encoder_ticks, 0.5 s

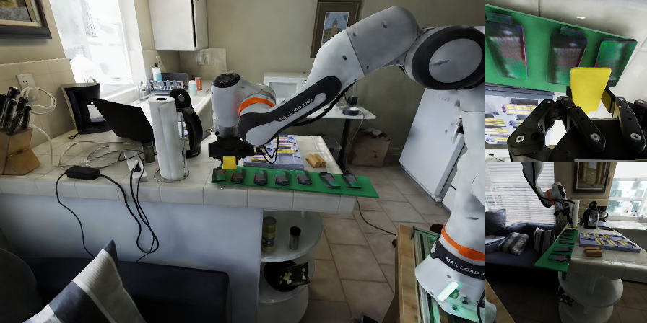R joints 14 25 -2 -98 -29 129 82, 704 77 61, 26 -34 -91, 80 60 0, 48. Camera 225 698 460, 50 -74 -45, -83 -56 1
2212,2328,2022,934,1718,3517,2982,48

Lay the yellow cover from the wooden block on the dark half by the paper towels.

2226,2389,2035,1018,1744,3480,2986,8
